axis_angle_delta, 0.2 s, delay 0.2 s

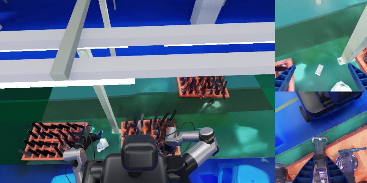R 182 -232 43, -23 7 -97, 42 91 -3, 19. L 337 326 234, 78 -20 -59, -27 -96 -3, 102. Camera -85 -31 1409, 55 0 -84, -3 -100 -2

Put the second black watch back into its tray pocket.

right position: 0.0 0.0 0.0; rotation: -0.06 0.05 -1.00 0.4; gripper: 3.6
